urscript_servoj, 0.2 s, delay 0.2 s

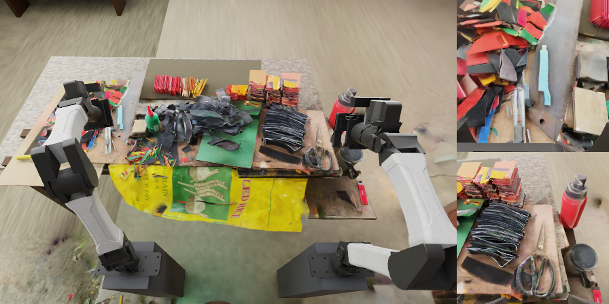R joints -1 72 72 -42 -1 0, 336 -343 219, 73 0 -68, -1 -100 -1, 74. L joints 20 118 99 -35 4 5, 473 502 97, 58 13 -81, 22 -97 1, 52. Camera -119 29 879, 53 0 -85, 0 -100 1
servoj([-0.0180, 1.2650, 1.2592, -0.7374, -0.0098, 0.0014]) # right
rq_move(0) # right
servoj([0.3454, 2.0515, 1.7223, -0.6160, 0.0775, 0.0942]) # left
rq_move(77) # left

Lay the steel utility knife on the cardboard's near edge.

servoj([0.3703, 2.2004, 1.8588, -0.7126, 0.0687, 0.1122]) # left
rq_move(102) # left
